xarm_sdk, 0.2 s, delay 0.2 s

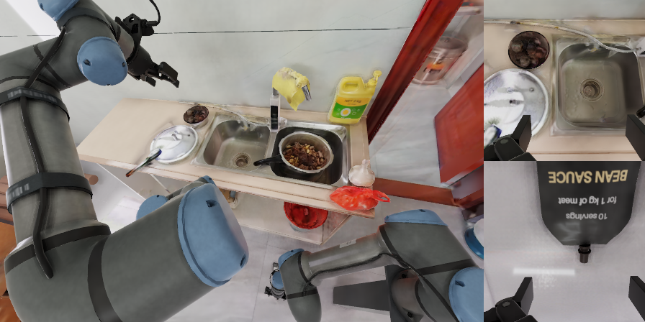R -105 -12 63, -26 -1 -97, 4 -100 0, 87. L 370 454 1232, 47 -2 -88, 0 -100 2, 87. Camera -106 9 1573, 52 26 -81, 27 -95 -13
right.set_servo_cartesian([-104.6, -11.7, 62.5, 179.9, 15.0, 2.4])
right.set_gripper_position(847)
left.set_servo_cartesian([369.6, 453.7, 1232.2, 178.9, -28.1, 0.3])
left.set_gripper_position(843)

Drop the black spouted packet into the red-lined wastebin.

right.set_servo_cartesian([-109.6, -14.9, 40.9, 180.0, 15.1, 2.3])
left.set_gripper_position(850)
